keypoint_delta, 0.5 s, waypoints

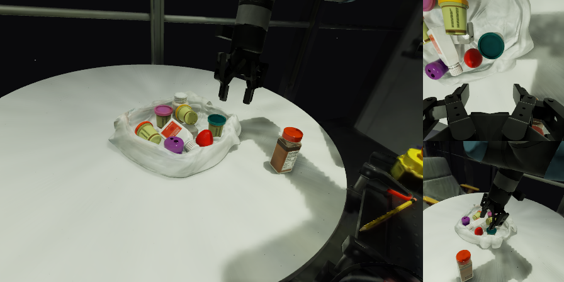R 89 245 549, -8 95 -32, 89 21 41, 62. Camera 383, 7 57 82, 99 -12 0

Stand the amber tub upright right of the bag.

R400536591488463454494487446
